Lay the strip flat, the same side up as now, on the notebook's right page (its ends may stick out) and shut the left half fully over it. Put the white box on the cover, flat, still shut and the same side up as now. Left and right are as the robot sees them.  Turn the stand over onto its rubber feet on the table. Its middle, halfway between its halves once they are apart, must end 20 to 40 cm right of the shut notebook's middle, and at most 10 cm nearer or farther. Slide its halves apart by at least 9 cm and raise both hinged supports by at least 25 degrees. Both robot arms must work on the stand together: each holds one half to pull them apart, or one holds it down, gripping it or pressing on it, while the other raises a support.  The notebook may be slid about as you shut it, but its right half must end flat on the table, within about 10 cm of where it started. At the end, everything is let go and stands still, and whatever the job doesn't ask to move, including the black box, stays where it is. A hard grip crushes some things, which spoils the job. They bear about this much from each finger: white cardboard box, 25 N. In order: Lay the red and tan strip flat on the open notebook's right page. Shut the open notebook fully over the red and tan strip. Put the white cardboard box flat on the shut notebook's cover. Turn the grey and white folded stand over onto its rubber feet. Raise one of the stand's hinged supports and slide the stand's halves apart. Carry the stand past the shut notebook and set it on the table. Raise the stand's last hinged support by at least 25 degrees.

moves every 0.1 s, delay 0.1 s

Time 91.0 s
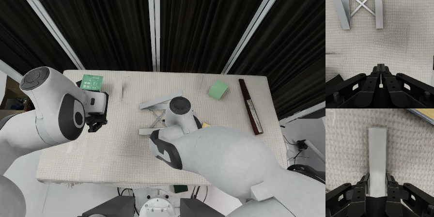C569 R518713301500600499505499400028e543564231 L447667298515599501501500400001e446550193

R501501500500500500472
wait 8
R501491500
R501482500
R501465500
R501448500
R506435500501498500490
R511428498502495500490
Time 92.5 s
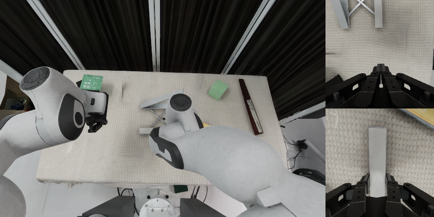C569 R518709302500600497504497400028e544562228 L447667298516599500501500400001e446550193

R525437496503490500490
R537450493503487499490
R556468489503482499490
R569480487502478498490
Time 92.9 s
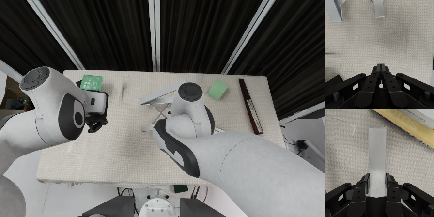C569 R524694303498600498513498401028e551556219 L447667298516599500501500400001e446550193

R576486485502475498490
R578488486502474498490
R576487487503473498490
R574486488503473498490
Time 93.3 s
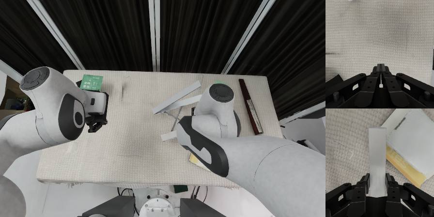C569 R547693301499600497537497407028e557554215 L447667298516599500501500400001e446550193

R572485489504473499490
R571485489504473499490
R571486490504472499490
R571487490504472499490
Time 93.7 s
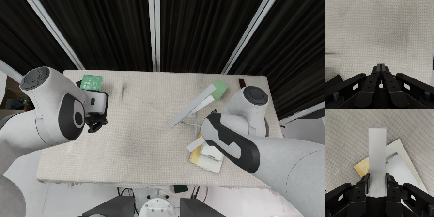C569 R570693299499600497561498421028e563553213 L447667298516599500501500400001e446550193

R571487491504473498490
R570488492503473498490
R570488494503473498490
R571489496503473498490
